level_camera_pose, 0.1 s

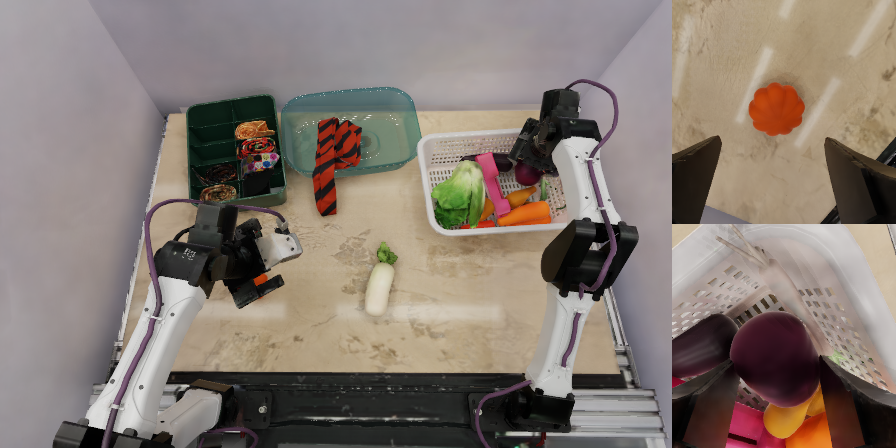R 464 848 504, 31 87 39, 85 -8 -52, 65. L -186 765 216, 32 91 26, 41 12 -90, 85. Camera 921, -2 92 38, 100 2 0
R616712376531587539585492448065 L454691304532591526541512410085

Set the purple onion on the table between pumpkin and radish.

R616701376533583545585495448025 L454691304532591526541512410086
